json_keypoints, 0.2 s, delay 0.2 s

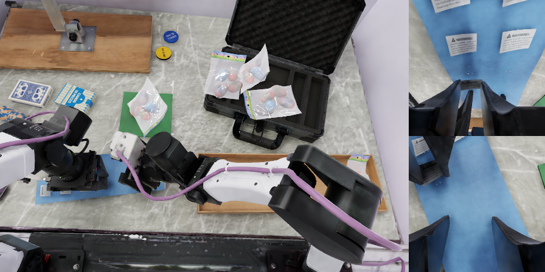R 214 117 20, 20 81 -55, 97 -24 0, 53. L 187 189 32, -1 -7 -100, 100 1 -1, 26. Camera 13 4 707, 41 -9 -91, 0 -100 9
{"right": {"points": [189.7, 19.9, 85.4, 178.8, 126.2, 19.7, 249.5, 108.4, 19.5]}, "left": {"points": [188.1, 197.3, 152.1, 210.2, 189.8, 32.2, 164.4, 189.2, 32.5]}}

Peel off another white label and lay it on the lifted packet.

{"right": {"points": [185.9, 16.5, 78.4, 174.0, 119.7, 8.3, 244.0, 101.9, 7.5]}, "left": {"points": [188.3, 196.7, 173.9, 206.2, 188.2, 53.9, 166.7, 187.9, 54.6]}}
